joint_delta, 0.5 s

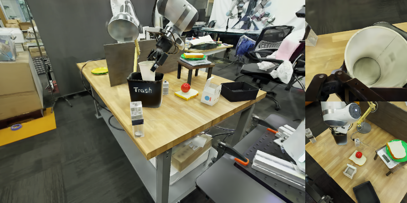R joints 5 26 -4 -109 56 128 66, 647 146 211, 11 64 -76, 98 -21 -3, 83. Camera 24 571 445, 71 -51 -49, -59 -81 -2

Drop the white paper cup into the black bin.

R493531507526531509464505
